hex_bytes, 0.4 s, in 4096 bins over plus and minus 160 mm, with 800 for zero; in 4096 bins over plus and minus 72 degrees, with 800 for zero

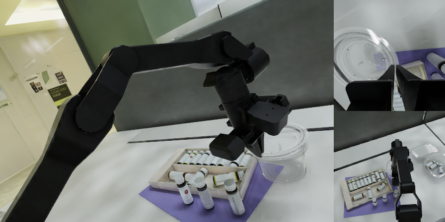R 111 266 418, 12 99 8, -83 14 -54, 2. Camera 359, -10 25 96, 93 37 0

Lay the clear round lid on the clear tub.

7FD81080F7FB804800B7B
